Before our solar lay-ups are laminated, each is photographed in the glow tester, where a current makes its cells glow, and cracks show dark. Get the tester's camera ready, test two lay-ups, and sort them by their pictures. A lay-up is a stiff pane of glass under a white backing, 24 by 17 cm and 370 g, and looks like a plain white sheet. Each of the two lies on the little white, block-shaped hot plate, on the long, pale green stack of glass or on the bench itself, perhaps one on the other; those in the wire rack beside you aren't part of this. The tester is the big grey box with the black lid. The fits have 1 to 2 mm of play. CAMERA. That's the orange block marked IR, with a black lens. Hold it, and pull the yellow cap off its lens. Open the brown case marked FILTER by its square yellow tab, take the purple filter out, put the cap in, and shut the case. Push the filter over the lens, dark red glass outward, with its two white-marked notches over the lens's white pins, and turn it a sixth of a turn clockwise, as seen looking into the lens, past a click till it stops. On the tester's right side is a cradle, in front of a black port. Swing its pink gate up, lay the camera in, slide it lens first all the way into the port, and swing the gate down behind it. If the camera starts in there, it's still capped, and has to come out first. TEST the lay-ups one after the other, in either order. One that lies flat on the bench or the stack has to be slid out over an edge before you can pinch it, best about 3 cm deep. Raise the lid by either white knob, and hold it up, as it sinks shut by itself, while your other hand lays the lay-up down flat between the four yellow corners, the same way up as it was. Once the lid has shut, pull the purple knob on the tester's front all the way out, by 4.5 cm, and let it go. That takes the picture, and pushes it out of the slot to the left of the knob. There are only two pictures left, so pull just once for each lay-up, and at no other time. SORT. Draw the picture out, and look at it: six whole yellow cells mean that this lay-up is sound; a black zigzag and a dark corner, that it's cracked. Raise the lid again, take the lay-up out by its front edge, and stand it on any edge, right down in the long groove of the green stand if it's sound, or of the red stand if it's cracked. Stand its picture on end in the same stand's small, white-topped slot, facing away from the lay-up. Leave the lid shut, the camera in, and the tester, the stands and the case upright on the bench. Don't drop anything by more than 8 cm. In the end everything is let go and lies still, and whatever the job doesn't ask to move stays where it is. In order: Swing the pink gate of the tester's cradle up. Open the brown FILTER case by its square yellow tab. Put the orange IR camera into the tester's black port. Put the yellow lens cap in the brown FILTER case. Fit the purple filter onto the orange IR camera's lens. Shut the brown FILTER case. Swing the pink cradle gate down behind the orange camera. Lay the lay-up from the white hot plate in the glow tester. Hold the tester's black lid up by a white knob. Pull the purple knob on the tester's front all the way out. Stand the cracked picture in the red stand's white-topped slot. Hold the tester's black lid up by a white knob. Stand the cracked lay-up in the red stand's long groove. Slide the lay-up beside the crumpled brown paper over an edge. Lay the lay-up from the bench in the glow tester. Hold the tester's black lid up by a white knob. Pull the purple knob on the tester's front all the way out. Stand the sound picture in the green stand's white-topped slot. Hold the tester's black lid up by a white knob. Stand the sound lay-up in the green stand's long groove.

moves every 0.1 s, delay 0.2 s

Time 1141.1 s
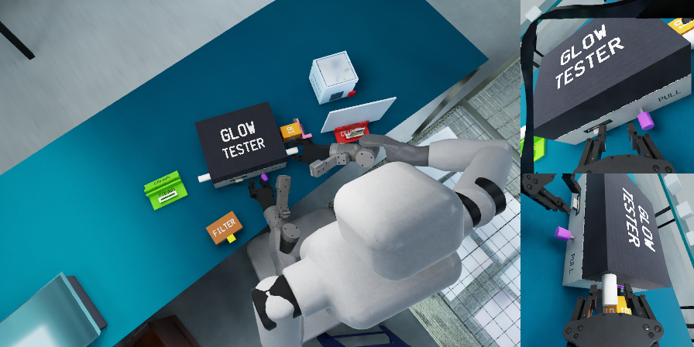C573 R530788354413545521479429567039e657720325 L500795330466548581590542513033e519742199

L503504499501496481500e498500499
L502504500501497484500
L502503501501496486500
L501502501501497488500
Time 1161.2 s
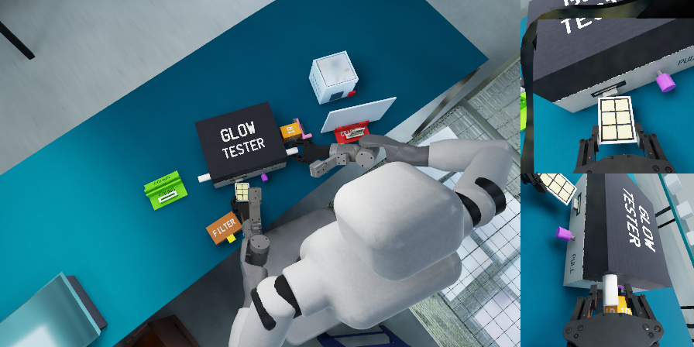C573 R530788354413546521479429567039e657720325 L488804318479562576597525506049e493735193

L502495498495514512490
L500495498495514512490
L500495498495514512490
L500495498495514513490
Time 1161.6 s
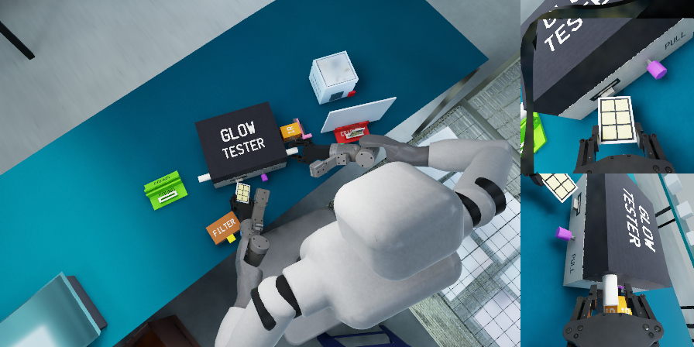C573 R530788354413546521479429567039e657720325 L488801317482564575589542485049e483732194

L501495497494514512490
L501495497494513512490
L500494498495513513490e481491507
L501495498495514512490
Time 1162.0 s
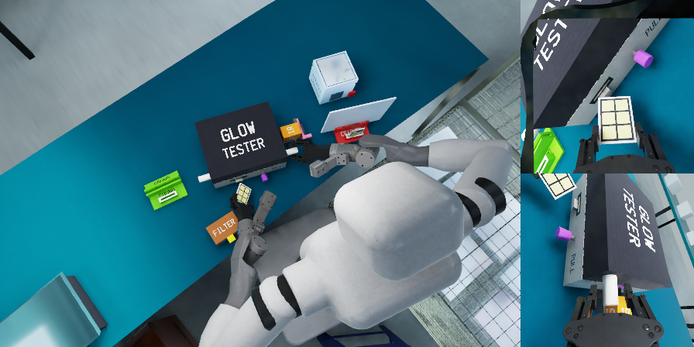C573 R530788354413546521479429567039e657720325 L487799315485567573576555465049e473727197

L500496497495514512490
L498495498495513513490
L499495497495513512490
L500494498495513512490
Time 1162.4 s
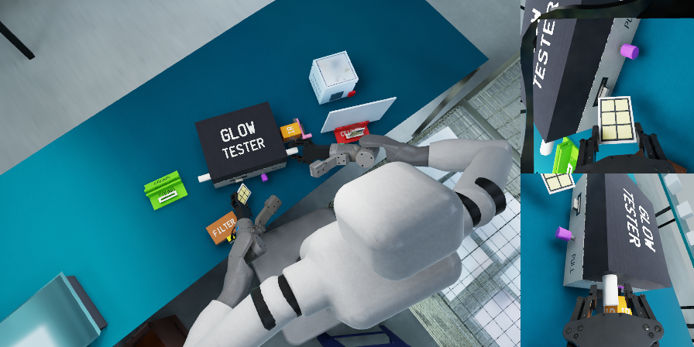C573 R530788354413546521479429567039e657720325 L487797314486569571556565448049e465723200

L499495497495513513490
L499495498495514512490
L495496497494514512490
L492495499495513512490
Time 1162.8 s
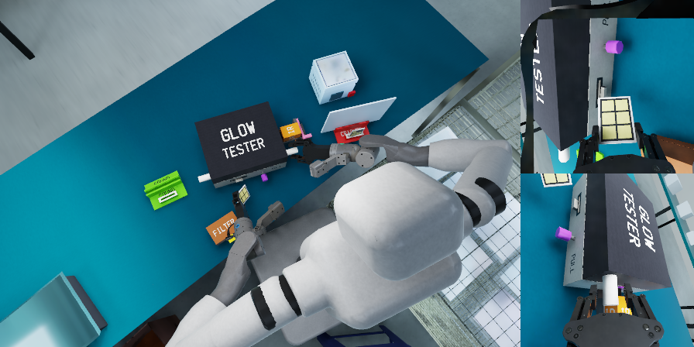C573 R530788354413546521479429567039e657720325 L486795313487571569532569435049e458718205

L489496500496512512490
L487497500496511511490
L489498499496508508490
L489498500497507506490
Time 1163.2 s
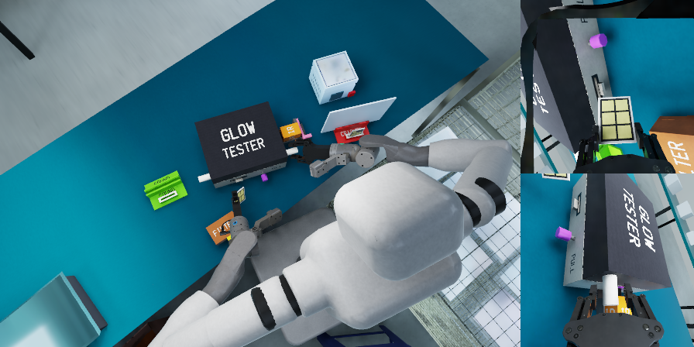C573 R530788354413546521479429567039e657720325 L482793313487574566507567426049e452712208

L488498500497508506490
L484499500497508508490
L486500500497505506490
L487500500497504505490
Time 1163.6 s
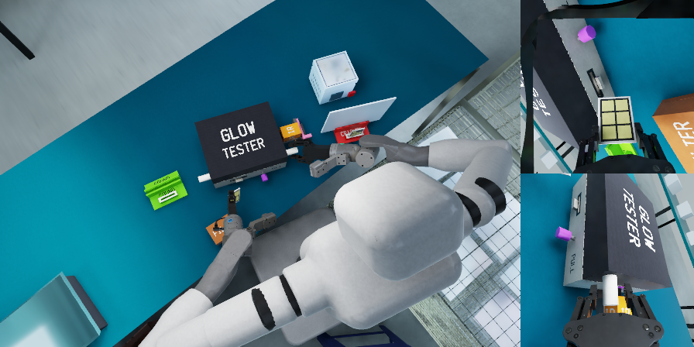C573 R530788354413546521479429567039e657720325 L479792313487575565494564424049e450708209

L486499501498505506490
L483500501498506506490
L483501500497506506490
L485500500498504505490
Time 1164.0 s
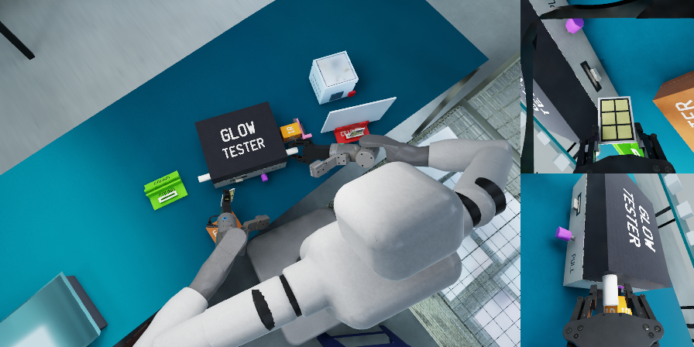C573 R530788354413546521479429567039e657720325 L473792314486576563481561423049e448704210

L486499501498504504490
L484499501498505505490
L481498502498505506490
L482499502498504505490
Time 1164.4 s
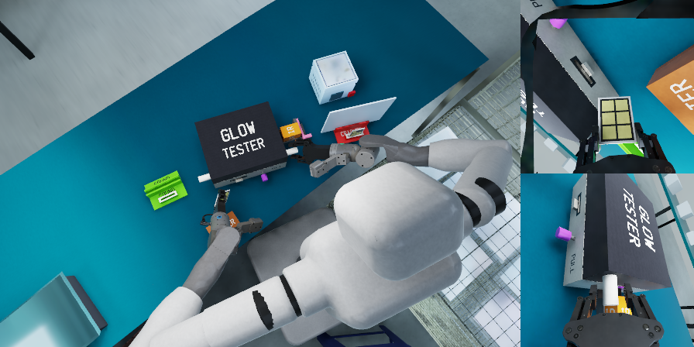C573 R530788354413546521479429567039e657720325 L468792313486578562471556423049e447700210

L482499502498504505490
L488499501499503504490
L487499501499503504490
L486500501498504505490
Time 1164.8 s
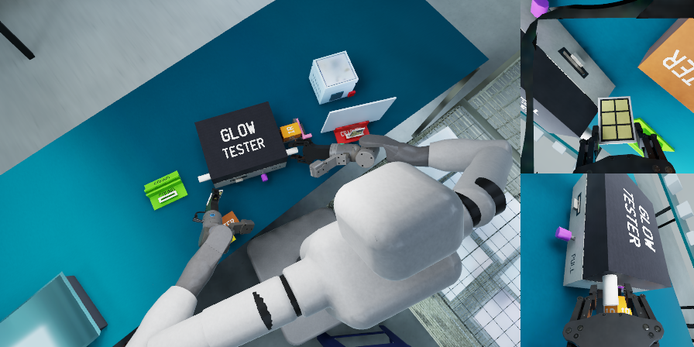C573 R530788354413546521479429567039e657720325 L463791314486578561463553423049e446698210

L482499502498504506490
L482499502498505505490
L481498502498505505490
L487498502499502504490
